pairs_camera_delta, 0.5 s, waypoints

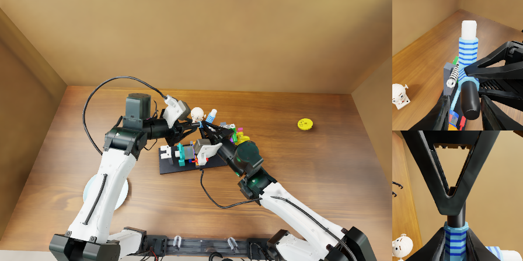R 24 -14 661, -63 -67 38, 35 -69 -64, 20. L -16 -17 648, 83 -10 55, 44 72 -54, 31. Camera 895, 0 -49 -87

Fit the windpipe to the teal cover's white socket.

R: position x=+0 y=+0 z=+0 rotation rx=+0.1 ry=-0.1 rz=+0.0 grip=-10 | L: position x=+5 y=+1 z=-5 rotation rx=+1.0 ry=+0.3 rz=+0.7 grip=-10
